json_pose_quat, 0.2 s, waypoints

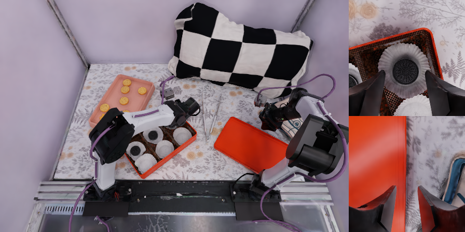R 291 -388 73, 28 42 -86, 84 -54 2, 34. L 335 46 66, 66 26 -71, 39 -92 2, 56. Camera -123 11 857, 51 2 -86, 1 -100 -2
{"right": {"position": [0.291, -0.388, 0.073], "rotation": [0.118, -0.847, -0.464, -0.232], "gripper": 0.034}, "left": {"position": [0.335, 0.046, 0.066], "rotation": [0.067, -0.905, -0.185, -0.376], "gripper": 0.056}}

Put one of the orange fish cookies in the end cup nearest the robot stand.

{"right": {"position": [0.290, -0.388, 0.073]}, "left": {"position": [0.334, 0.087, 0.103], "rotation": [0.064, -0.922, -0.172, -0.340], "gripper": 0.066}}
